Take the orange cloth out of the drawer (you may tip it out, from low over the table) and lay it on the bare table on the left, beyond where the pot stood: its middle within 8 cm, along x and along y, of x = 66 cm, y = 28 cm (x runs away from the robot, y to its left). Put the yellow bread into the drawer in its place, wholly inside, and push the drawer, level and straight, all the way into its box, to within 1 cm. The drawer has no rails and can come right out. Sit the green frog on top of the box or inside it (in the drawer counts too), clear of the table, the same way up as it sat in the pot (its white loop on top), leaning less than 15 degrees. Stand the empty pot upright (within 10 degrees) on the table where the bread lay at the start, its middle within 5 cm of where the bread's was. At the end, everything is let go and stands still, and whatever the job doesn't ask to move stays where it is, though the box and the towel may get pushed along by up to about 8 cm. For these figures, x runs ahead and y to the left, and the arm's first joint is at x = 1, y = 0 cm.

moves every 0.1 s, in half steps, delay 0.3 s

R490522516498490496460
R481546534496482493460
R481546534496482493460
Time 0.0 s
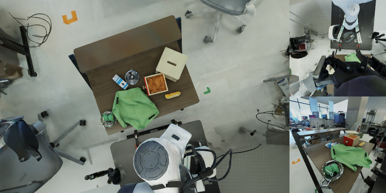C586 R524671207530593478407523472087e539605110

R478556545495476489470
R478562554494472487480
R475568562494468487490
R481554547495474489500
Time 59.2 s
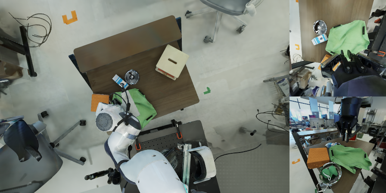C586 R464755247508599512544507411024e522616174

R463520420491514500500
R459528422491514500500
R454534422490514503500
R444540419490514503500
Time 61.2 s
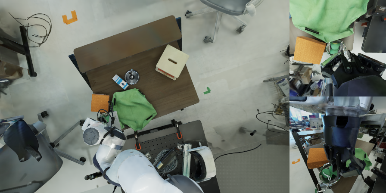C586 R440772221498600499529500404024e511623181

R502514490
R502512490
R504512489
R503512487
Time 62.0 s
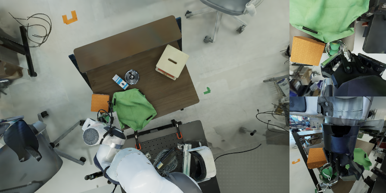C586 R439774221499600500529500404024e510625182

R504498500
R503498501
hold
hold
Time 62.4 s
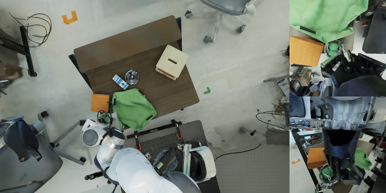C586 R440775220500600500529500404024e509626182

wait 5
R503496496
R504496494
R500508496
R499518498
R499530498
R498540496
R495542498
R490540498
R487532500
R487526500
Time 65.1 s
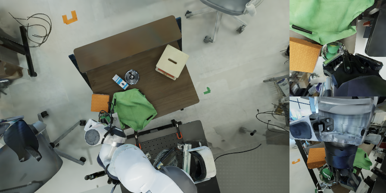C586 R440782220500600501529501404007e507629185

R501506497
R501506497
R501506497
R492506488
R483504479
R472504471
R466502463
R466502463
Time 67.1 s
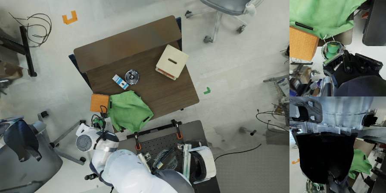C586 R429772214497600499527500404006e507626181

R537472479498496492493
R533478481497496495493
R529476486497496495493
R522474491
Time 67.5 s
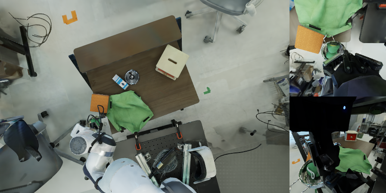C586 R430764215498600501527502404006e510620176

R515476495
R507482496
R504492498
hold
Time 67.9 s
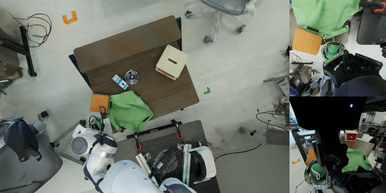C586 R433762213500600499528499404006e511619174

R498504501
R496506502
R495504503
R495504503
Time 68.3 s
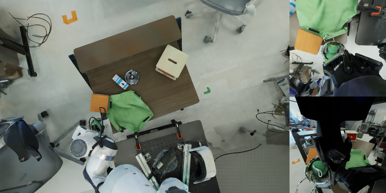C586 R434760213500600500529500404006e512617172

R495504503
R495504503
R495504503
R495504503
R522504513
R548504525
R554504527
R570502528
R576498527
R586494529
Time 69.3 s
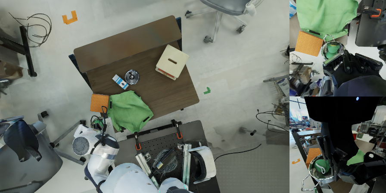C586 R439761216501600499529499404006e514617173

R573490522
R576486522505500502493
R580486522505500502493
R589486525507500501493
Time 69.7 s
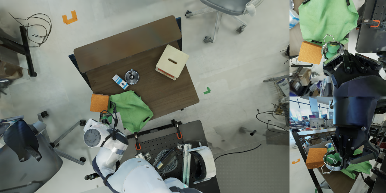C586 R449762221501600497528497404006e518616174

R575486521507500501493
R577486524507500501493
R580486525505500502493
R589488531505500502493
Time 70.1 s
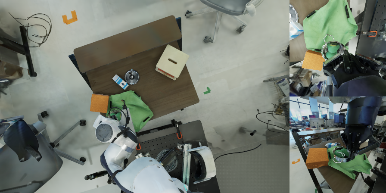C586 R461762225501600497528497404006e523615173

R575488525507500501493
R578490526507500501493
R580488525507498501493
R589488530505498502493
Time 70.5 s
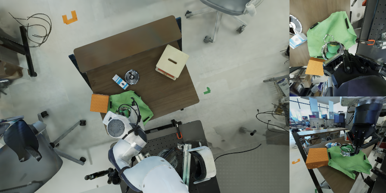C586 R472762230500600497528497404006e526613172

R575488525
R576488527506500499493
R579490528506500499493
R584490530506500499493
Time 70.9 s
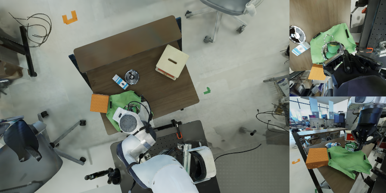C586 R483762234500600497528497404006e530613171

R572488524507500501493
R575488525507500501493
R578488526
R587490531
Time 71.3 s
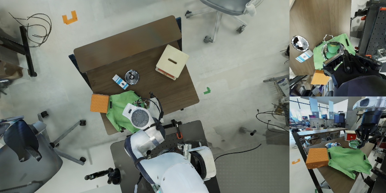C586 R495762239500600497528497404006e534612171

R571490525
R572490529
R574490532
R581488538
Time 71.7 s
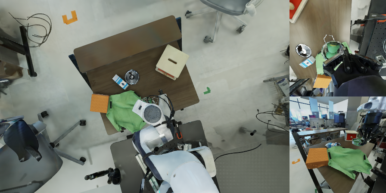C586 R506762243500600498528498404006e537612171

R569488535
R571490539
R573492539
R580494543
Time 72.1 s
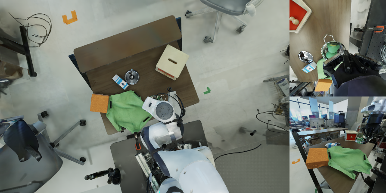C586 R518762247500600499528499404006e540612171

R565498537
R567506536
R570512537
R579516541
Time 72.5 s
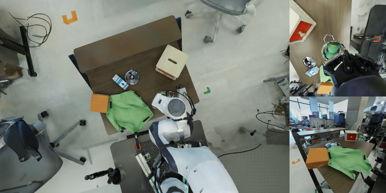C586 R531760252500600501528501404006e544613171

R562516534
R547540528
R534564523
R523568520
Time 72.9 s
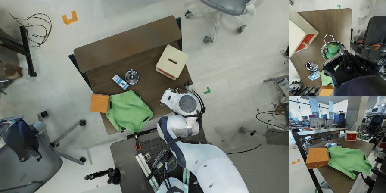C586 R541762256499600501528501404006e548615174

R514578520
R506580521
R501572520
R497562517
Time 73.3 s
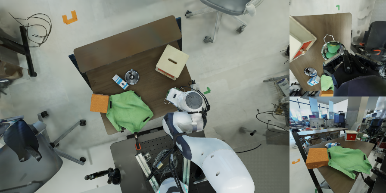C586 R545769257499600499528499404006e551619178

R497550517
R498540514
R501526515
R501516515504502496493
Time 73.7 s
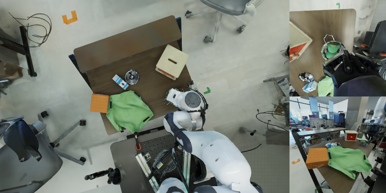C586 R545778257498600498529499404006e553624184

R501510515504502496493
R500508513
R499508512503502496515
R499508512503502496515
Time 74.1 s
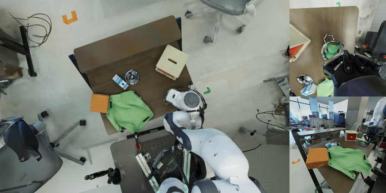C586 R545781257498600499529499404006e553626186

R500508509503502496515
R499506507502502499506
R499504503
hold
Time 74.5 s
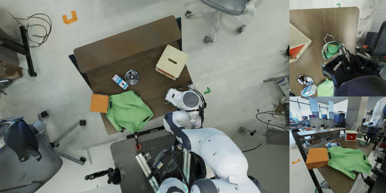C586 R545781258500600499529500404021e553627187

hold
hold
hold
hold
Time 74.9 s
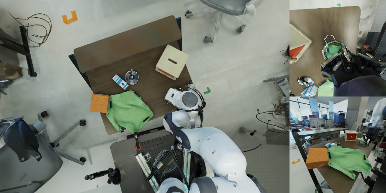C586 R545782259500600500528500404021e553627187

hold
R502476499
R502456499
R496438513
R490424525
R487430529497502499500
R485442528
R486458521494502501500
R487470513492502502500
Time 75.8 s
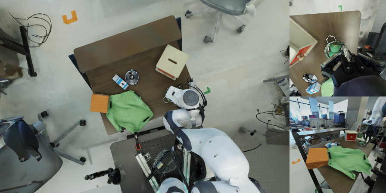C586 R544774265500600503528503404021e553625185

R488476508492502502500
R487480506494502501500
R487482504494502501500
R485482505492502502500
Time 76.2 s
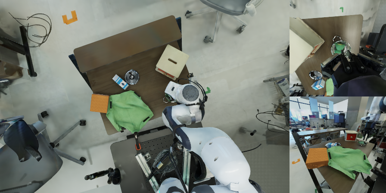C586 R543771268501600503527502404021e552624184

R485482505492504502500
R485486501493504504533
R485490496495502503533
R487494491493502504531
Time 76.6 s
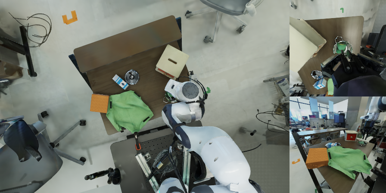C586 R543769271501600503527502404021e552624185

R487496491493502504521
R488496490493502504512
R487496491495502503500
R490496494
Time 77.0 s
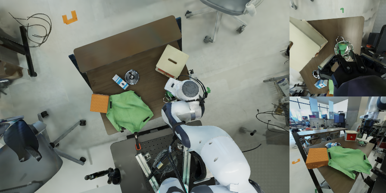C586 R543768271501600503527502404052e551624185

R493496495
R498496496
R501496497
R502496499
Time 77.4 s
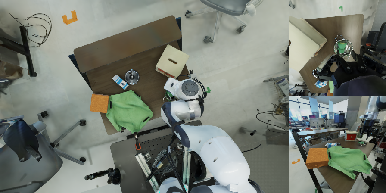C586 R541768270500600501525501403054e551624185

R502496499
R502496499
R502496499
R502496499
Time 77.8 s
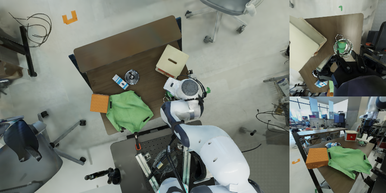C586 R541768270500600500525500403054e551624185

hold
hold
hold
hold
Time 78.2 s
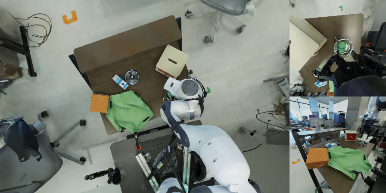C586 R541768271500600500526500403054e551624184

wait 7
R507506501500492500500
R513512504500484500500
R515514508500482500500
R516516510500482500500
R512534510500488500500
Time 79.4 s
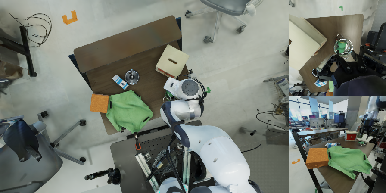C586 R541767270500600500529500404054e551623184

R507552510500492500500
R504564509
R503570514
R500568522
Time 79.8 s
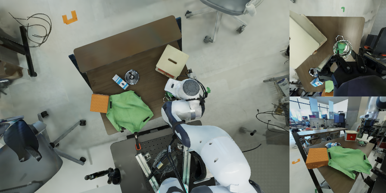C586 R543769270500600499535499406054e552624185

R498564528
R499558530
R500554531
R499544530506502499500
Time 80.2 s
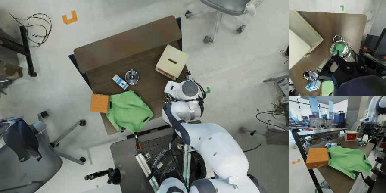C586 R543776268500600497536498407054e553627188

R499538530506502499500
R497534526504502500500
R497534526
R499530525504502500500
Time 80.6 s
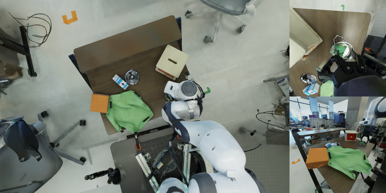C586 R543779268500600498537498407054e553630190

R499524525506502499500
R501522524506502499460
R501520524506502499460
R499518521504502500460
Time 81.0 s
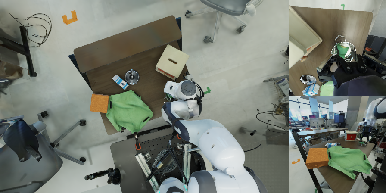C586 R543781268500600497537497407054e553631192

R498514514503502501460
R500508509503502501468
R499506503503502501471
R497506499501500502471
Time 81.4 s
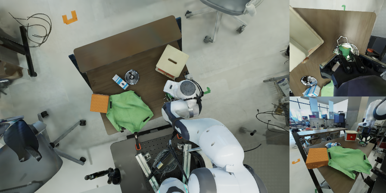C586 R543783271500600499536499407029e554633193

R498506496500500500471
R498506496
R498506496
R498506496
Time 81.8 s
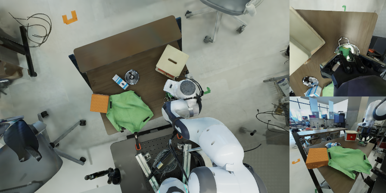C586 R543783272500600500536500407029e554633193

R498506496
R501496488
R504488480
R505468478
R505448478
R505422478
R505398478
R503366474
R502342468
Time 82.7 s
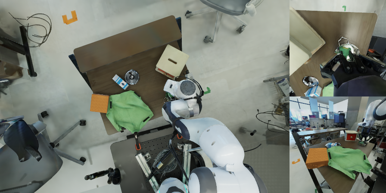C586 R544781272500600501536501407029e554632191

R502328463494498501490
R502364459493496499490
R502366454493496499490
R499410453493496499490
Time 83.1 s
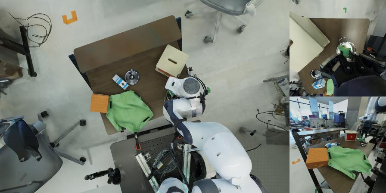C586 R544765275500600503534503406028e553625185

R497438454494496501490
R498462456494496501490
R497476459494496501490
R498480461494496501490
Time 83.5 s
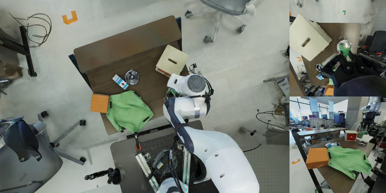C586 R544751274501600503534502406028e551618177

R497478463495496503490
R498476470496496502490
R501478479
R501484488
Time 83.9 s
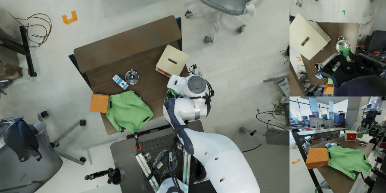C586 R544751272500600501535501406028e550616175

R500492496
hold
R500506504
R501506506
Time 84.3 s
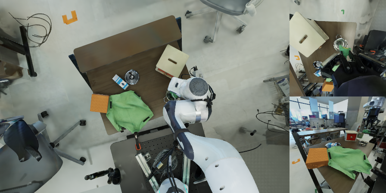C586 R544748269500600500536500407028e549614172

R499506507
R499506507
R499506507
R499506507
R499506507
R499504507
R500502509
R500500509
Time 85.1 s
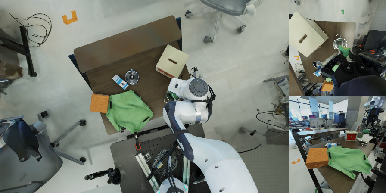C586 R544748268500600500536500407028e549614172

R500500509
R501500506
hold
hold
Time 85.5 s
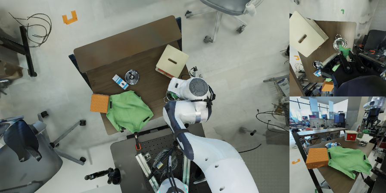C586 R544748269500600500536500407028e549614173

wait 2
R498500528499504498490
R495498558499508498490
R493500584499512498490
R492502596496516497490
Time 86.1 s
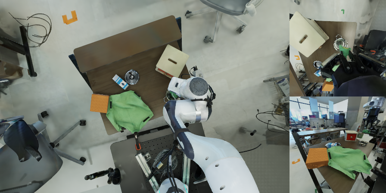C586 R544748270499600500536501407028e550615174

R493506597495516498490
R495506598494516496490
R497506602496518496490
R499506588496516496490
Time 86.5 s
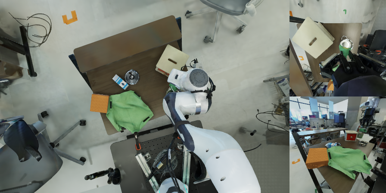C586 R542747282498600502531503405028e551620180

R497508584496516496490
R498508581495514494490
R499514570495514494490
R501520560495512494490
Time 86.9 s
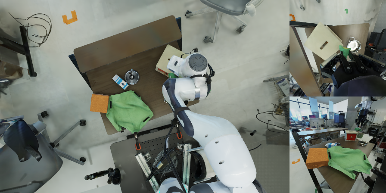C586 R541747295497600502525503403028e551627188

R502530539495508494490
R504538525496506493490
R504538512496506493490
R504534504496506493490
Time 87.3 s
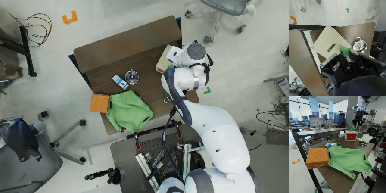C586 R540750305497600501521502402028e551635195

R504520504496504493490
R504508504499504494490
R504500504499504494490
R504500503499504494490
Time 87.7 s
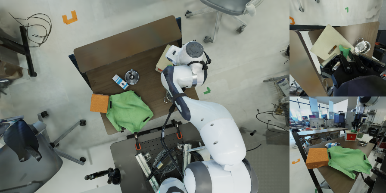C586 R540755305497600500521501402028e551638197

R503502501499504494522
R503502501499504494522
R503500501499502494522
R502500499500502496515
